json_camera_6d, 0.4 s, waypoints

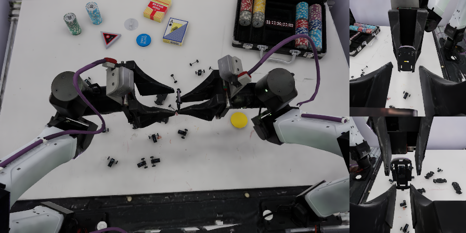R 19 -27 652, -99 4 -14, -9 -92 38, 27. L -14 -35 629, 99 -11 -2, 9 92 -38, 47. Camera 803, 0 -37 -93
{"right": {"position": [0.019, -0.027, 0.652], "rotation": [0.113, -0.386, -0.916, -0.086, -0.922, 0.378], "gripper": 0.027}, "left": {"position": [-0.014, -0.035, 0.629], "rotation": [-0.063, -0.380, -0.923, 0.088, 0.919, -0.384], "gripper": 0.047}}

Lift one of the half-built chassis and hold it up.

{"right": {"position": [0.019, -0.026, 0.650], "rotation": [0.115, -0.382, -0.917, -0.088, -0.923, 0.373], "gripper": 0.016}, "left": {"position": [-0.008, -0.035, 0.628], "rotation": [-0.064, -0.378, -0.924, 0.087, 0.920, -0.382], "gripper": 0.047}}
